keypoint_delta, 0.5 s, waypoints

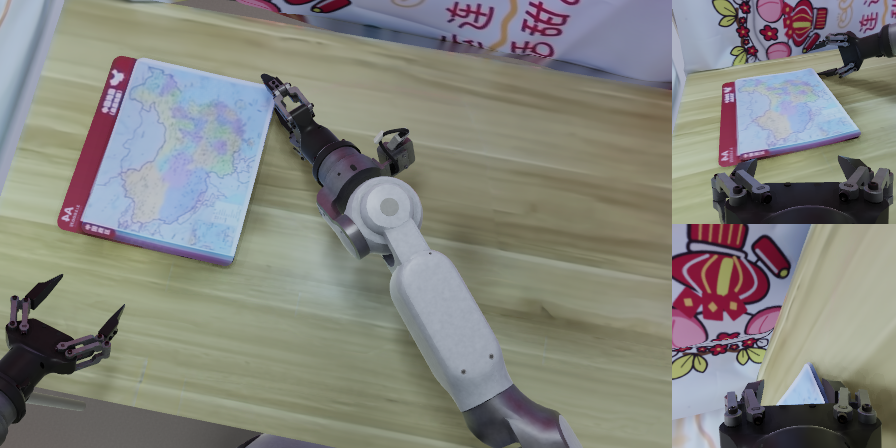R -92 1075 492, -51 43 74, 23 90 -37, 66. L -310 1011 191, 35 56 75, 90 1 -43, 90. Camera 1110, 0 96 27, 100 0 0

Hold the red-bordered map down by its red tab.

R506493484493497499499505497 L497506508491500506503500497
